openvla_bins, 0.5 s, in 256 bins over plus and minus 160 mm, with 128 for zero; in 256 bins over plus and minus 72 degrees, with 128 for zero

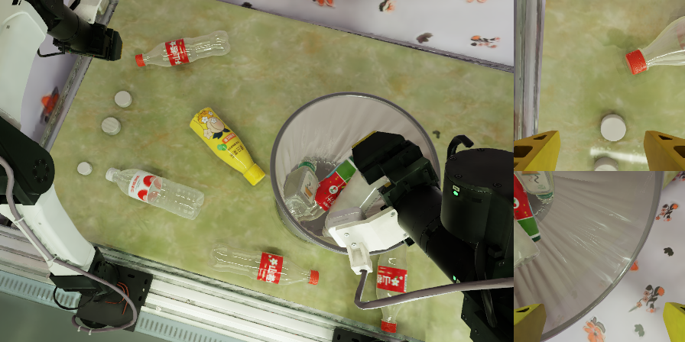R 163 -2 441, -20 -48 86, -56 -66 -50, 78. L -340 -265 713, -2 -6 100, 99 17 3, 55. Camera 773, 1 -25 -97

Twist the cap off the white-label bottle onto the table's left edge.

128 128 128 128 128 128 217 128 128 128 128 128 128 151
